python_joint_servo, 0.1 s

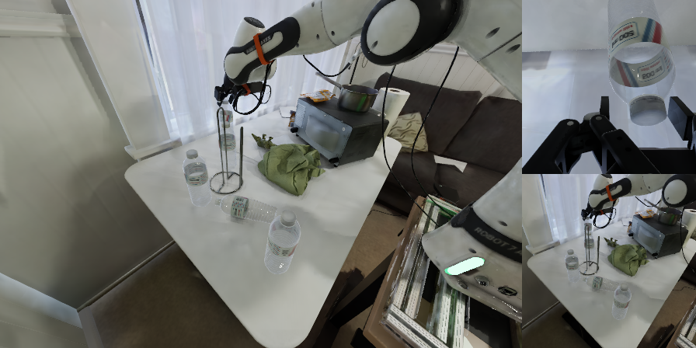R joints 4 60 -4 -58 3 151 0, 909 25 180, 53 1 -85, -2 100 0, 58. Camera 199 505 457, 53 -57 -63, -70 -72 6
arm.servo_j([0.063, 1.050, -0.064, -1.007, 0.052, 2.628, 0.001])
arm.gripper.move(0.058)

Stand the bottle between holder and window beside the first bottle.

arm.servo_j([0.060, 1.041, -0.054, -1.010, 0.056, 2.620, -0.007])
